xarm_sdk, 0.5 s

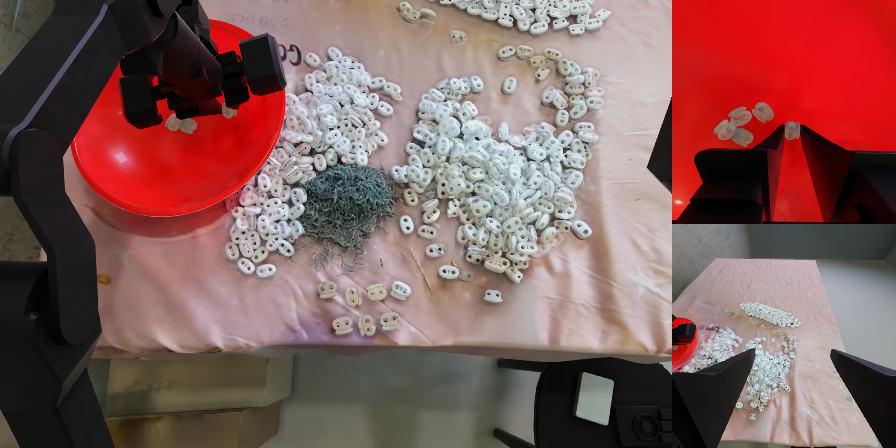R 352 -223 286, 78 1 -63, 2 -100 0, 86. L 496 204 21, 16 -6 -99, 22 -97 9, 15. Camera 185 18 555, 27 7 -96, 2 -100 -7
right.set_servo_cartesian([351.6, -223.4, 285.8, 179.8, -50.9, 1.2])
right.set_gripper_position(850)
left.set_servo_cartesian([496.0, 204.0, 21.4, 174.6, -8.3, 13.3])
left.set_gripper_position(144)

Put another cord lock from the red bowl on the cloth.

right.set_servo_cartesian([351.6, -223.2, 285.6, 179.8, -50.9, 1.2])
left.set_servo_cartesian([496.5, 204.0, 48.5, 174.5, -8.5, 13.3])
left.set_gripper_position(64)
